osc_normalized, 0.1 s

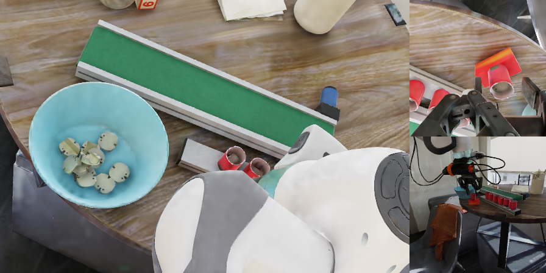R 489 -261 66, 24 4 -97, -15 99 0, 54. Camera 298 0 711, 40 -34 -85, -14 -94 31

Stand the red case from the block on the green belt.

[0.003, -0.001, -0.010, 0.000, 0.000, 0.000, -0.21]
